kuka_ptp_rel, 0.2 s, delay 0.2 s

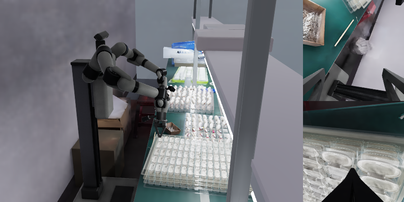R joints -55 58 -65 -93 -52 -53 -71, 389 -308 121, -3 -36 -93, 7 93 -36, 0. L joints -35 67 -48 -112 70 45 -46, 354 100 173, -11 -85 -52, -59 -36 72, 81. Camera 496 -1753 859, -10 93 -34, 99 11 0

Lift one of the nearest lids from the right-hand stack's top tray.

R: PTP_REL {A1 0.01, A2 -0.05, A3 0.00, A4 0.09, A5 -0.04, A6 -0.01, A7 0.01}
R: GRIP(0.2)
L: PTP_REL {A1 0.05, A2 0.15, A3 -0.05, A4 -0.19, A5 0.12, A6 -0.09, A7 0.16}
L: GRIP(80.1)
